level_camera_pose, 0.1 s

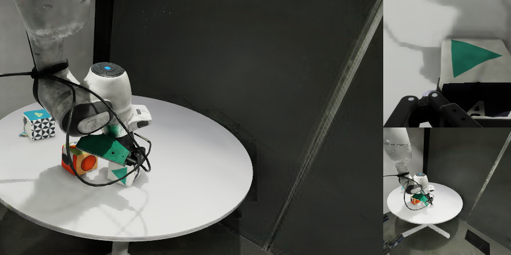R -112 478 676, 11 93 34, -95 0 32, 69. Camera 534, 9 42 90, 98 -20 0
R472620419511593534405500532069

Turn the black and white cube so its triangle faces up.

R472620419511593534405500532029
